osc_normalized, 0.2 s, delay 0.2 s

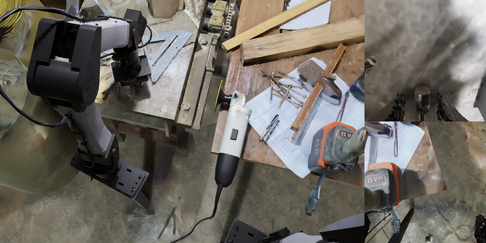R 273 -394 302, 44 2 -90, -1 -100 -2, 94. L 261 300 3, -1 0 -100, 68 -73 -1, 32. Camera -70 -31 801, 33 17 -93, 46 -89 0

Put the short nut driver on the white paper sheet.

[0.000, 0.000, 0.000, 0.000, 0.000, 0.000, -1.00, 0.000, 0.000, 0.000, 0.000, 0.000, 0.000, 0.31]
